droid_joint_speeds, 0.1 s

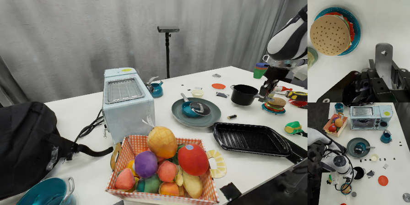R joints -6 35 -18 -121 25 156 -38, 513 -246 81, 2 0 -100, 8 100 0, 26. Camera 413 511 434, 68 -50 -53, -62 -79 -6

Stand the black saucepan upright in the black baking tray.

[0.50, -0.47, -0.15, -0.59, -0.12, 0.15, 0.62, 1.00]
